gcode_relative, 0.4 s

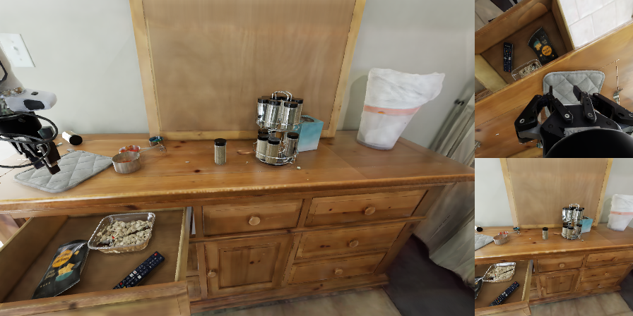R 512 228 65, 12 3 -99, 22 97 6, 56. Camera 98 -328 369, 88 5 -48, 8 -100 5

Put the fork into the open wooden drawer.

G91 G1 X29.3 Y35.8 Z-1.3 A-0.6 B-1.4 C3.2 S55.0
